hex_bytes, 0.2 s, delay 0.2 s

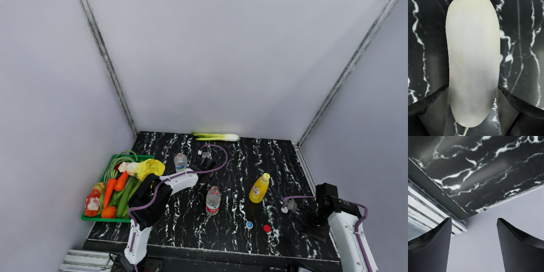R 460 741 195, 8 99 8, 51 -11 85, 52. L 9 837 486, 7 78 62, 100 -1 -10, 50. Camera 868, 1 72 70, 100 -1 0

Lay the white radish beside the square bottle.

8008008008008008006897F480F7F57F68017FBD64
